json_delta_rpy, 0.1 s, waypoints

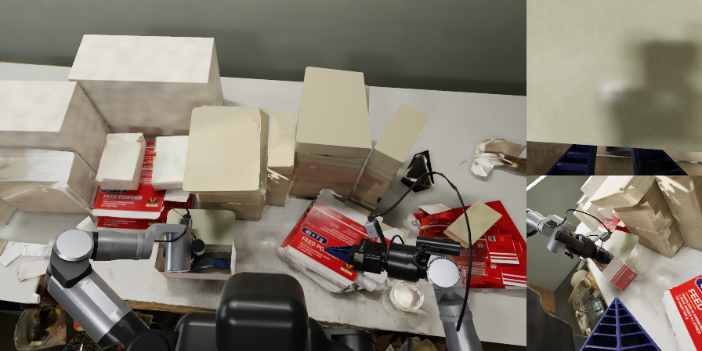R 280 -196 279, 28 91 -30, 65 -41 -65, 0. L 307 246 31, 20 14 -97, 0 -99 -14, 34. Camera 9 -31 1242, 45 2 -89, 3 -100 0

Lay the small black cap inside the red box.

{"right": {"position": {"x": -0.4, "y": 0.1, "z": 0.0}, "rotation": {"roll": 0.1, "pitch": 0.1, "yaw": 0.0}}, "left": {"position": {"x": -9.7, "y": -8.1, "z": 57.3}, "rotation": {"roll": -0.1, "pitch": -0.6, "yaw": -0.1}}}
